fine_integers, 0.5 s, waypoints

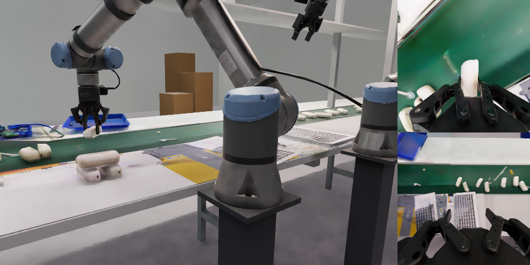R 376 -359 415, 45 0 -89, 2 -100 1, 87. L 680 456 61, 0 0 -100, -58 -82 0, 39. Camera -425 738 275, 80 -56 -20, -58 -82 0
37557,-35859,41503,30483,335,7281,8748,67964,45593,6127,-29916,9468,30,3909

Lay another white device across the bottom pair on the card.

37558,-35859,41504,30483,334,7281,8756,60349,50055,8435,-31382,716,58,36
